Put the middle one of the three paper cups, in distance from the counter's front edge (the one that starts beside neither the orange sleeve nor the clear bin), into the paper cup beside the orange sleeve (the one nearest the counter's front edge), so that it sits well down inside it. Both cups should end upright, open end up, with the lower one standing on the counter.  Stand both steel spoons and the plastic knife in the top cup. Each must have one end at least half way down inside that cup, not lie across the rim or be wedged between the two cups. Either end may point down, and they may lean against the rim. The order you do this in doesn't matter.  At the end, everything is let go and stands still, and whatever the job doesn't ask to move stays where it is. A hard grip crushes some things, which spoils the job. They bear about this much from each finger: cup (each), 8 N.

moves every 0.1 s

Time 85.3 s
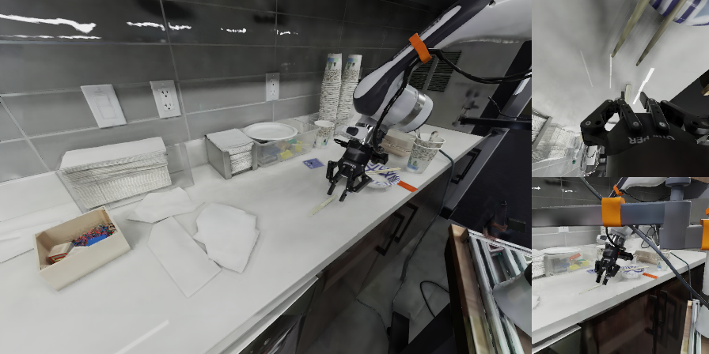C533 R555599370461586467564499423040e632463320

R494515506
R494512506
R494510506
R494508506502500499460
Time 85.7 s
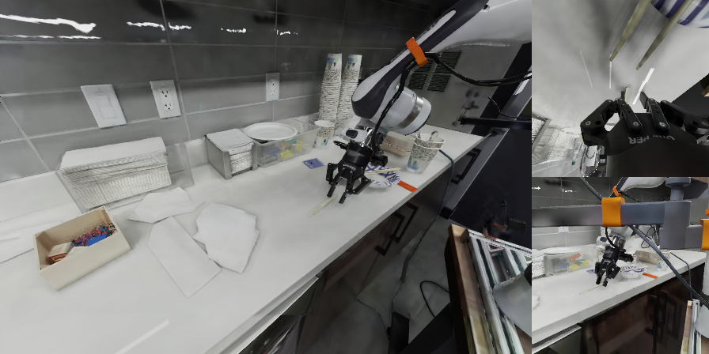C533 R555600370461586467564499423039e631463320

R494507507502500499460
R494507507502500499463
R495508505501500499473
R497505504500500499483e494503504
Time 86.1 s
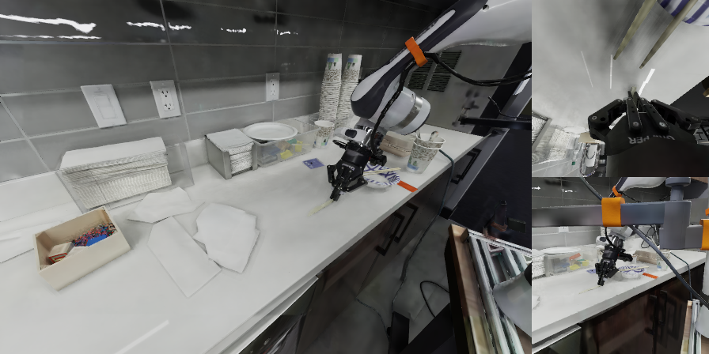C533 R555600370461586468564500423010e630463320

R498505504500500499491
R498505504500500499491
R499505503500500499491
R499505503
R499505503
R499505503
R499505503
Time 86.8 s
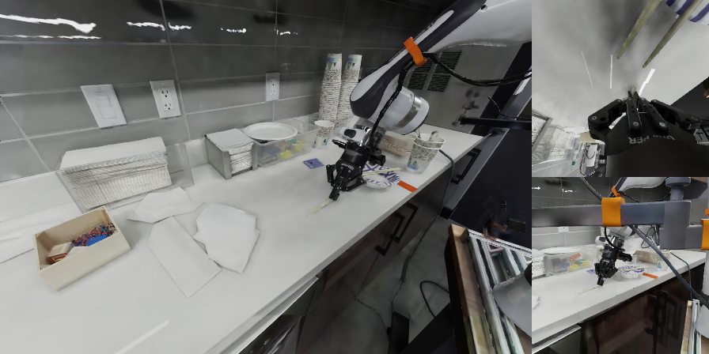C533 R554600371461586468564500423010e630463320

R500505502
R500505502
R501505501
R501505501
R501505501
R501505501
R501505501
R501505501
R501502501
R501499501
R504489502500501498491
R507479503500503496491
R515465506499506492491
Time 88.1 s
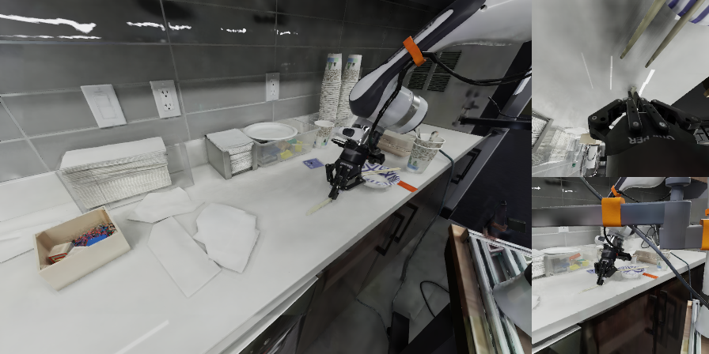C533 R554599372463587469563499422009e631463320

R523451508498509490491
R535439510496515485491
R546432511495519482491
R555431513494522479491
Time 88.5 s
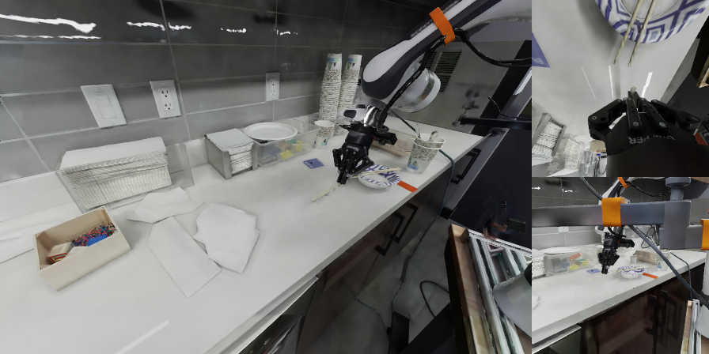C533 R562586377473592471551488415009e639460315

R559433514494523477491
R563435515494525475491
R564438516494525473491
R564440517494526472491
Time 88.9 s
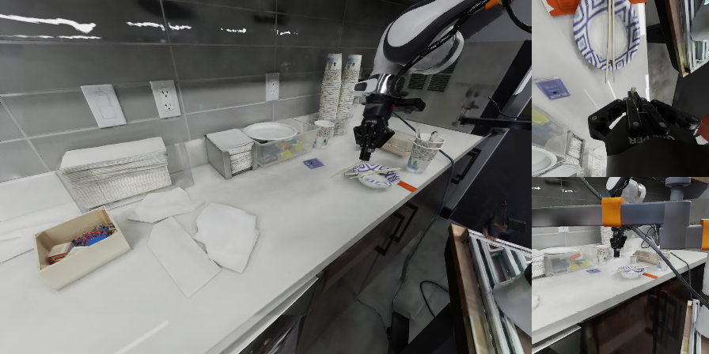C533 R578569382489595470526474407009e647459310

R563442518495525472491
R564443519495525472491
R565444520495526472491
R565445521495526471491
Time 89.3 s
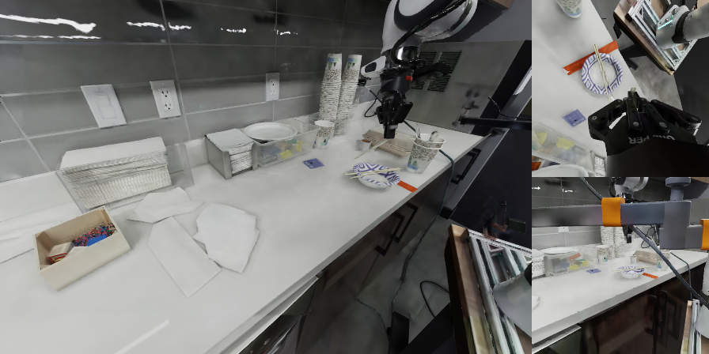C533 R595553388505594466495467406009e648459310

R565447522495525471491
R565449524494525471491
R565450525494526470491
R566451526494526470491
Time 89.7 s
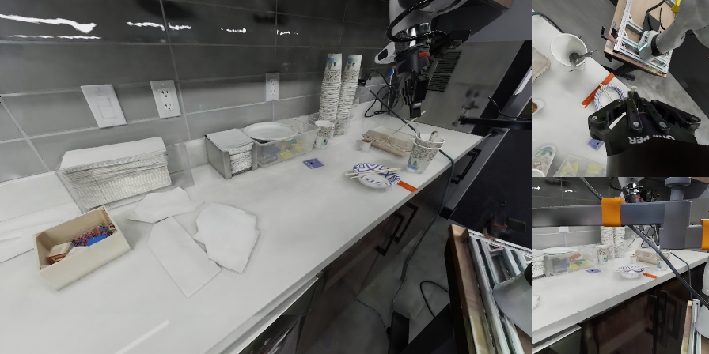C533 R613540394520589459465467412009e646460315

R566452526494526470491
R567454527495526470491
R569456528495526470491
R568461527495526470491
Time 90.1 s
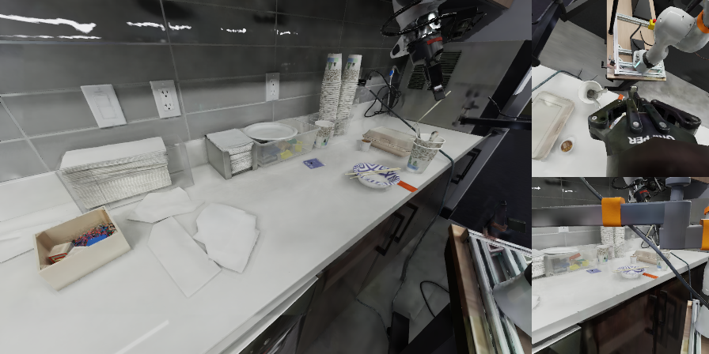C533 R632529401532580448438476425009e641463326

R567466526494525471491
R560474523495523474491
R553479521495521476491
R539483515496516481491
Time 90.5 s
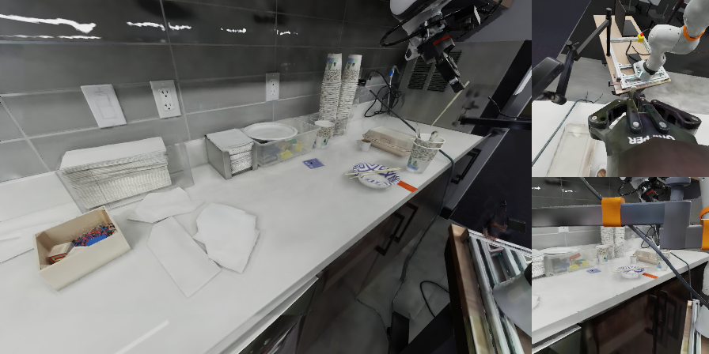C533 R649525409537569438421488440009e637469338

R528484509497512485491
R517484503499508489491
R510483499500506492491
R508482496500505494491
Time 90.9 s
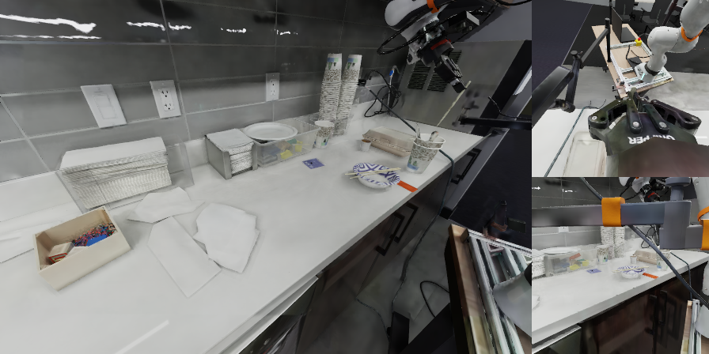C533 R652526412538566435417493444009e635472343

R508482494500505495491
R508483494500504496491
R509485494500504496491
R507488495500503497491
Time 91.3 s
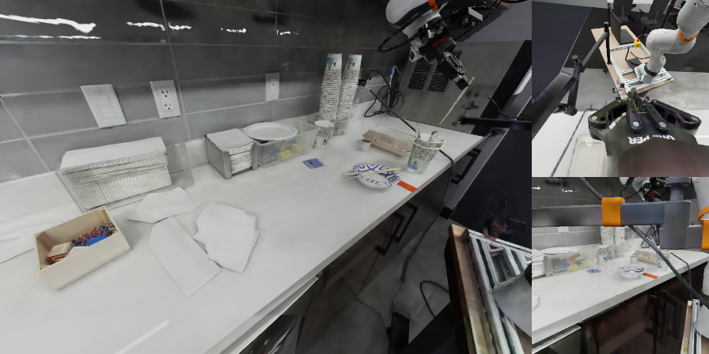C533 R653523411538565434416495446009e635473344

R505492496500502498491
R502496497
R500499498
hold
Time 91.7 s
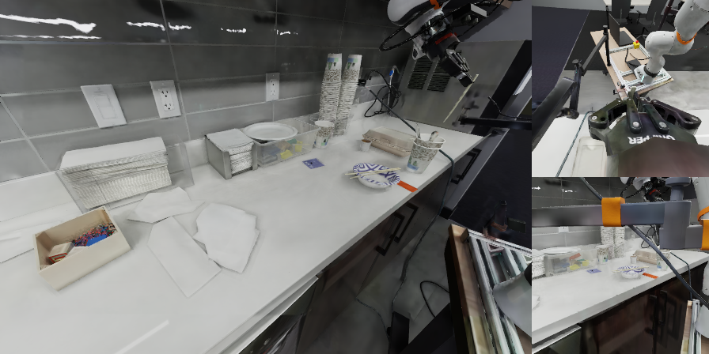C533 R654521410538564433415496448009e635473344

hold
R500506500
R501512500
R502526501
R503540503
R503552504
R501558503
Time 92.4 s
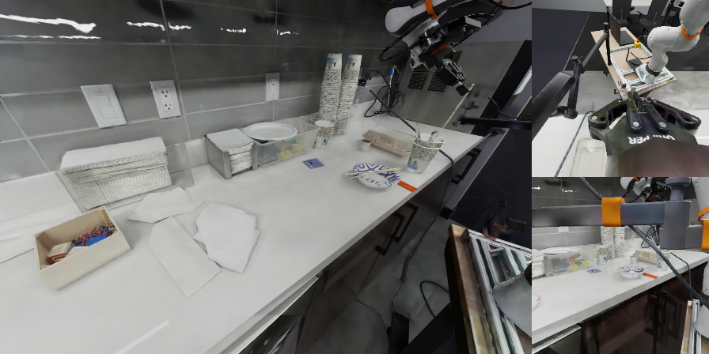C533 R656529411539563433415497447009e635473344

R499549501
R498548500
R497546500502501502491
R496542500502501503491
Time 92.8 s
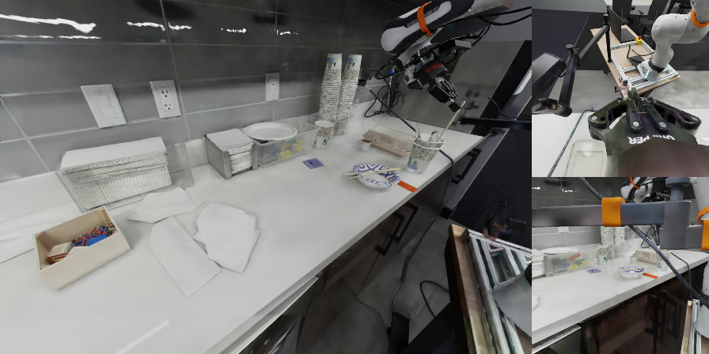C533 R656541411540562432415497447009e634474345

R496540499502501503491
R496536500502500503491
R496532500502500502491
R496527500
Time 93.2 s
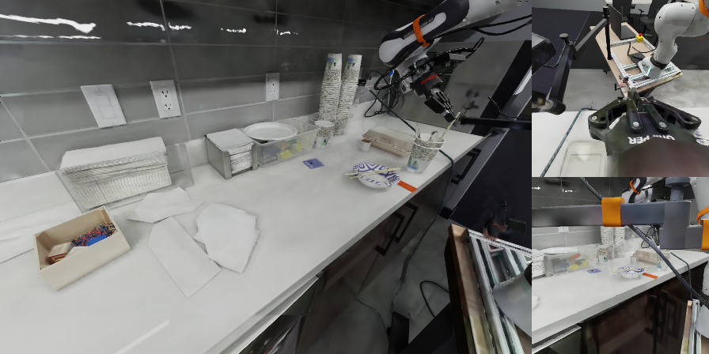C533 R657549411540562432415497447009e634475346

R495524500502501502491
R495522500502501503491
R495521500502500503491
R495520500502500503491
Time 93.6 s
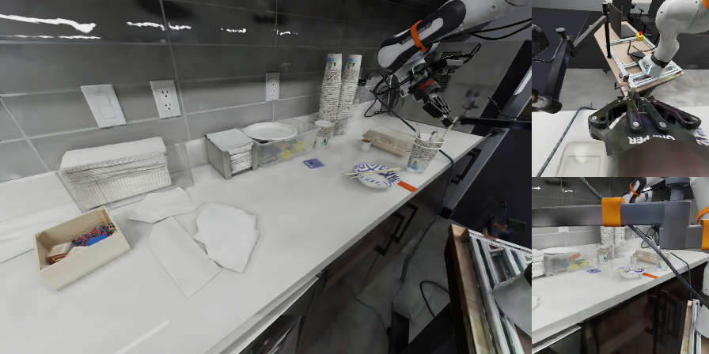C533 R657553411540562432415497447009e633475347

R496520500502500502491
R495519500502501502491
R495517500502501502491
R495514500502501503491
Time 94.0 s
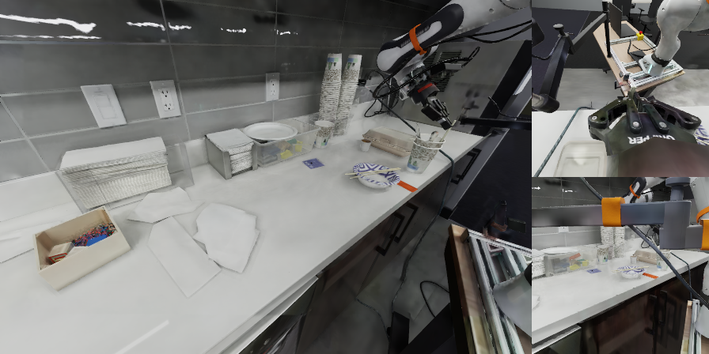C533 R657555411540562432415497447009e633475347

R495512500502500503491
R495511500502500503491
R495511500502500503515
R495511500502500503515
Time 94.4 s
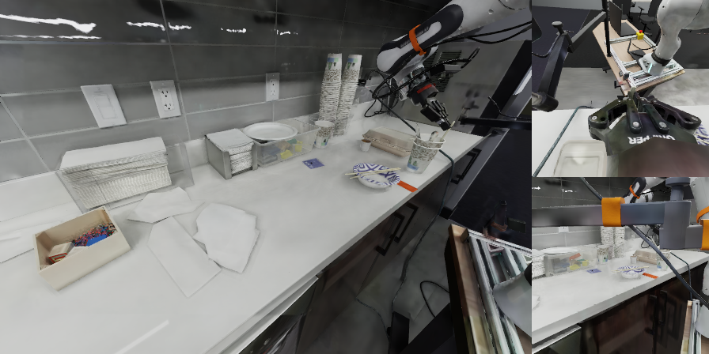C533 R656556411539563433415496447013e633475347

R497508500502500502515
R498505499501500501506
R499502499
hold
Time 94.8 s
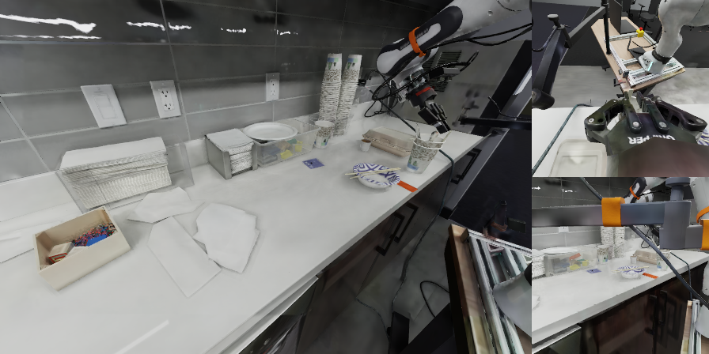C533 R656559411538564433415496447024e633475347

R499498499
R499498499
R499498499
hold
hold
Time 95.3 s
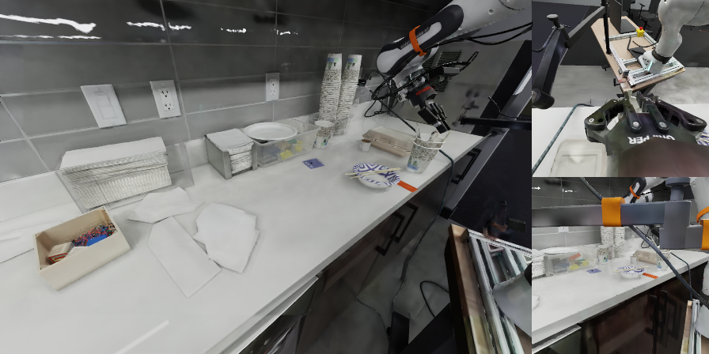C533 R655558411538564433415496447024e633475347

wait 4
R501494500
R501488500
R500472502
R499457503
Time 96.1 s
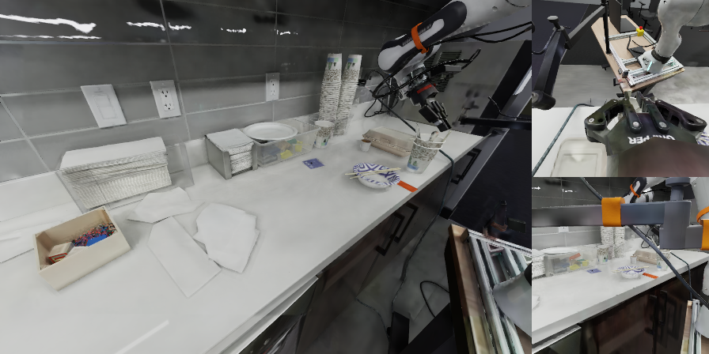C533 R655556411538565434415496448024e634474346

R496443508499500499536
R494436514499500499536
R495443516498499499534
R496454517497498499524
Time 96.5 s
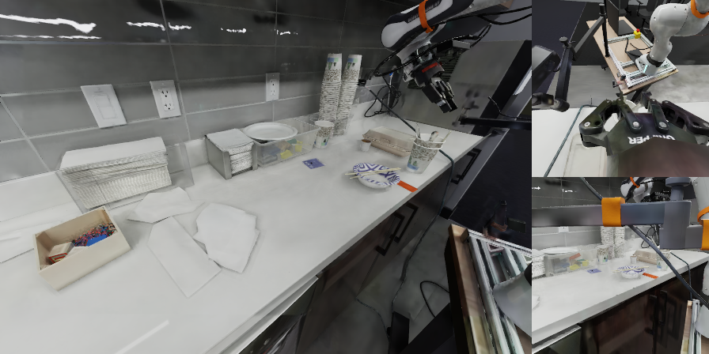C533 R653540413536567435414496449049e634473345

R499472513496498498515
R501486511496498498506
R503494508495498497500
R504497506495498497500
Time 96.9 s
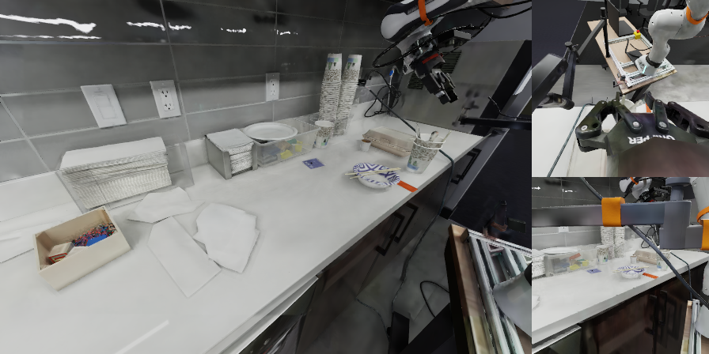C533 R652536415536567435414497448060e634474346

R504496505495499498500
R504495505496499498500
R503495506497499498500
R502496506
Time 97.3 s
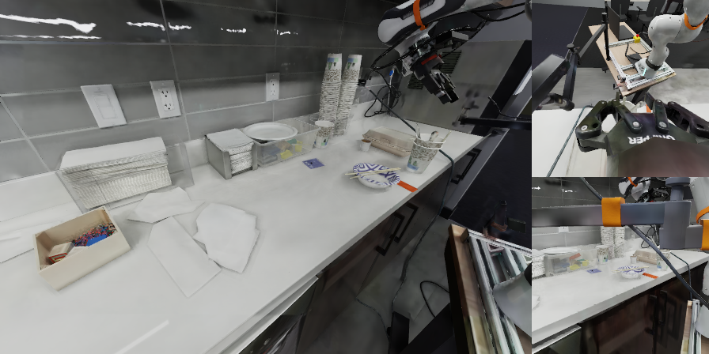C533 R652535415538564433415496448060e632476348

R501496505
R500497503
R501498501
hold
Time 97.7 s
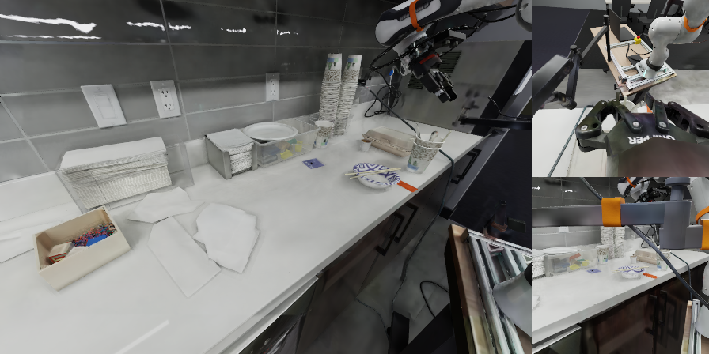C533 R653534417539563433415496448060e632478349

hold
R500501498
R499501498
R499501498
R499501498
R499501498
R499501498
R499501498
R499501498
R499501498
R499501498
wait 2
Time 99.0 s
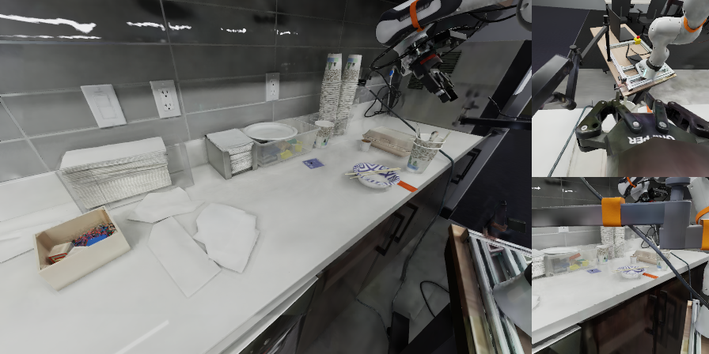C533 R653535416538563433415496448060e632478349

hold
hold
hold
hold
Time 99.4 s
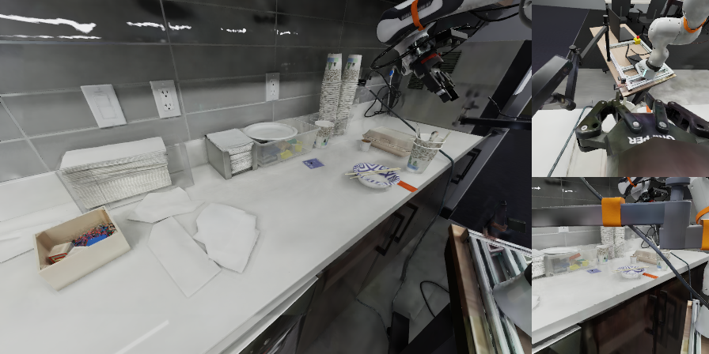C533 R653534416538564433415496448060e632477349

hold
R500501502
R500501502
R500501502
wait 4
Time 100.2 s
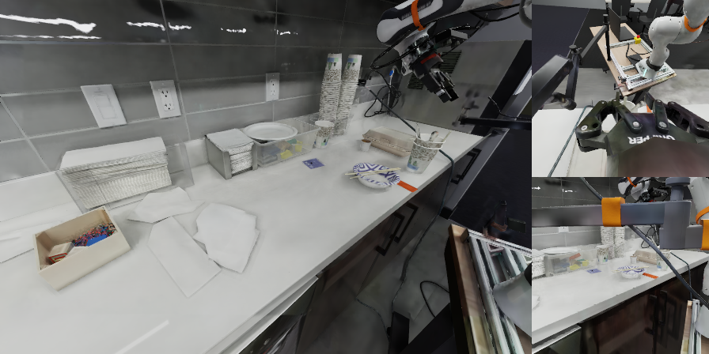C533 R653534416538564433415496448060e632477349

hold
hold
hold
hold
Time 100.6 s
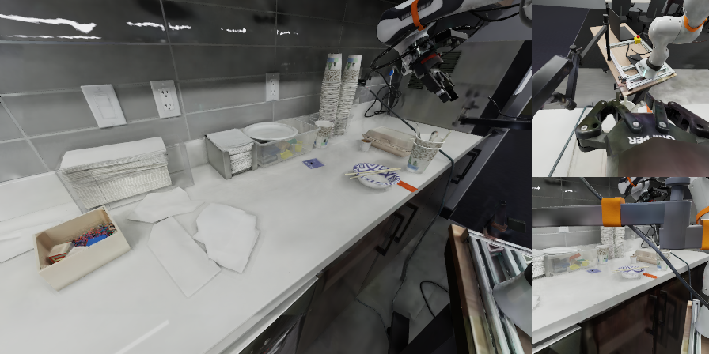C533 R653534416538564433415496448060e632477349

done
